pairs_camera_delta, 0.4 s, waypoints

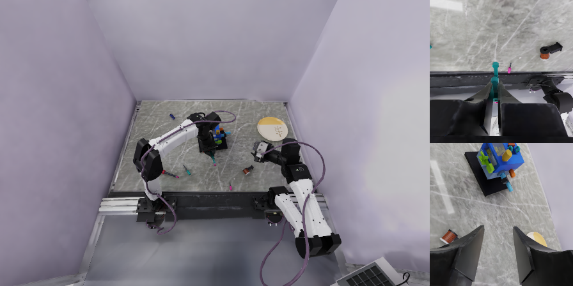R 195 28 831, -74 -30 61, 33 -94 -7, 46. L -15 58 878, 19 47 86, 95 -30 -4, 7. Camera 937, 2 -53 -85

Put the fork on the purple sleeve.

R: position x=-32 y=+28 z=-6 rotation rx=+15.0 ry=+2.5 rz=-14.0 grip=-1 | L: position x=+10 y=-25 z=-8 rotation rx=+1.1 ry=+2.9 rz=-2.5 grip=-7
